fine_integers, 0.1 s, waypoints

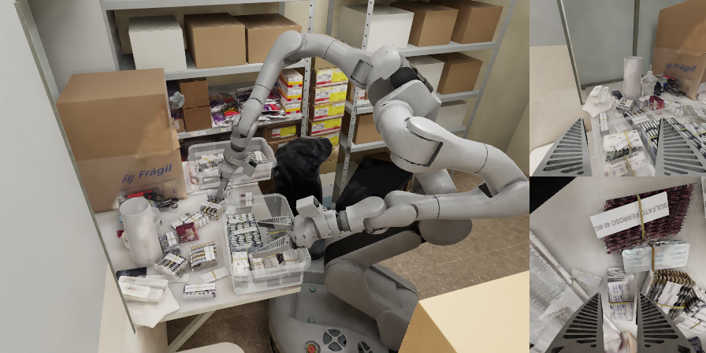R 561 -134 47, 34 -4 -94, 11 99 -1, 59. L 342 270 198, 93 3 -36, 3 -100 0, 119. Camera 219 1010 932, 11 -82 -56, -99 -14 0
56139,-13402,4750,1503,27859,-376,5920,34161,27023,19845,-25785,-312,-17616,11891

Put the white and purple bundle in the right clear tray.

56424,-13306,4340,1711,27853,-344,5992,34161,27024,19845,-25785,-312,-17616,11885
